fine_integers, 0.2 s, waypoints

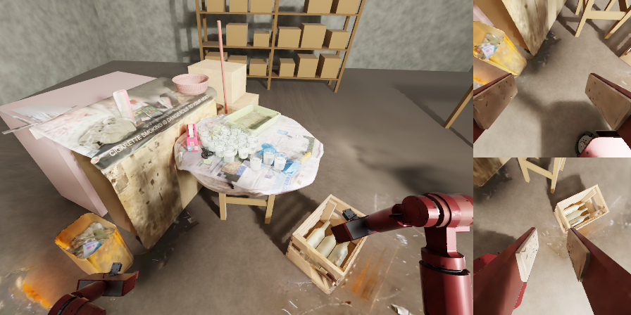R 580 -340 193, 42 2 -91, 26 -96 10, 29. L 545 401 -39, 59 0 -80, -1 -100 -1, 74. Base. Camera 220 -2 762, 79 0 -62, 0 -100 1
57978,-33982,19318,29941,4366,6614,2934,54534,40053,-3901,-29765,139,-9791,7400,0,0,0

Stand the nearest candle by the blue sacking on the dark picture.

57979,-33983,19319,29936,4371,6626,2947,54559,40065,-3882,-29768,123,-9793,7291,952,-295,123
